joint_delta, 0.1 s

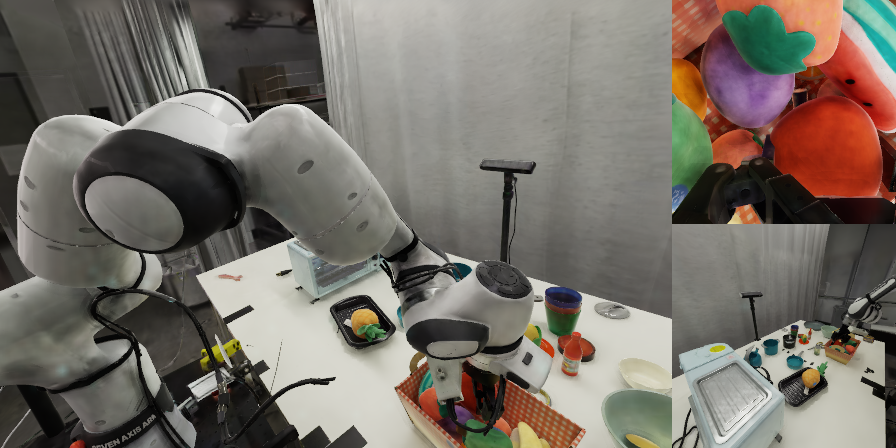R joints -58 44 25 -111 1 153 -1, 547 -291 76, 19 24 -95, 59 75 31, 70. Camera 121 -551 636, 51 80 -33, 80 -58 -16

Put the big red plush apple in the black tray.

R486471511475507492496460
